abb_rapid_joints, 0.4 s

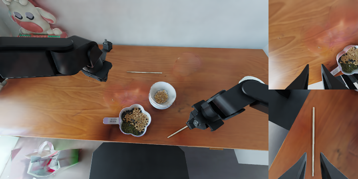R joints -29 55 61 -110 -27 65 47, 336 -215 71, -12 24 -96, 89 46 1, 25. L joints 71 -41 -97 116 82 51 -64, 496 153 168, 13 -6 -99, -43 -90 0, 23. Torso joints 140. Base. Camera 216 24 567, 49 0 -87, -1 -100 0
T_ROB_R: MoveAbsJ [-29.4,54.8,61.0,-110.0,-26.9,64.5,47.2], vmax, fine, tool0;
T_ROB_R: g_MoveTo 25.1;
T_ROB_L: MoveAbsJ [70.9,-40.8,-97.2,115.7,82.0,51.1,-64.3], vmax, fine, tool0;
T_ROB_L: g_MoveTo 23.5;
Set_torso [140.0];
Set_base [0.0,0.0,0.0];

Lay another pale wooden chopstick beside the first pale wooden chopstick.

T_ROB_R: MoveAbsJ [-29.2,54.8,60.5,-109.6,-26.9,64.6,47.2], vmax, fine, tool0;
T_ROB_R: g_MoveTo 25.8;
T_ROB_L: g_MoveTo 23.7;
